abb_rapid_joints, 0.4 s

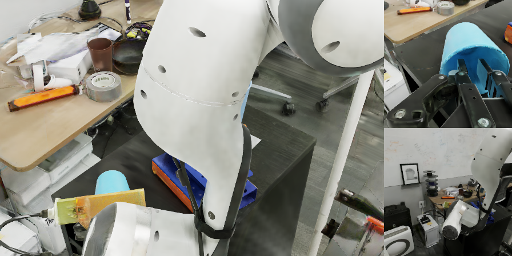R joints 32 49 7 -113 -93 109 -21, 558 187 36, 68 -63 -38, -68 -73 1, 22. Camera 87 566 735, 46 -60 -65, -80 -60 0
MoveAbsJ [32.4,48.6,7.5,-113.4,-93.2,108.9,-21.2], vmax, fine, tool0;
g_MoveTo 21.6;

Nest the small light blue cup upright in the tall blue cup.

MoveAbsJ [33.0,48.1,7.3,-113.8,-93.0,108.8,-21.1], vmax, fine, tool0;
g_MoveTo 21.8;
